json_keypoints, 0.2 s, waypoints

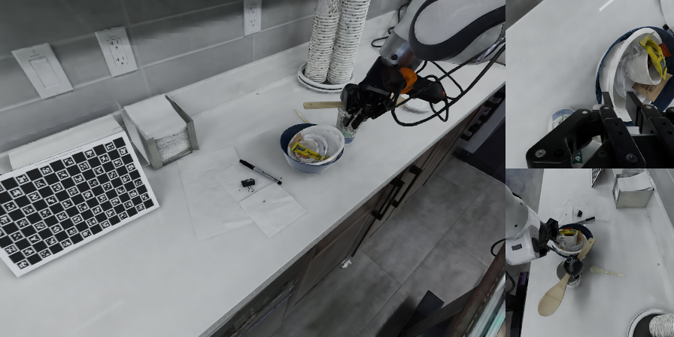R 534 62 141, 18 26 -95, 56 77 31, 23. Camera 256 618 570, 53 -43 -73, -63 -78 1
{"arm": {"points": [512.8, 30.8, 255.3, 522.2, 45.1, 134.6, 546.4, 78.3, 148.2]}}

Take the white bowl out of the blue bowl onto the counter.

{"arm": {"points": [513.7, 31.1, 244.9, 523.6, 46.9, 124.4, 548.4, 79.8, 138.6]}}
